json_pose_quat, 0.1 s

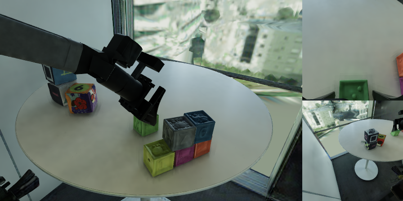R 545 -129 47, 69 -25 -68, -35 -94 0, 73. Camera 149 -409 374, 73 48 -49, 56 -83 2
{"arm": {"position": [0.545, -0.129, 0.047], "rotation": [0.070, 0.903, -0.161, 0.393], "gripper": 0.073}}

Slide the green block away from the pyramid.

{"arm": {"position": [0.544, -0.129, 0.047], "rotation": [0.070, 0.904, -0.160, 0.390], "gripper": 0.074}}
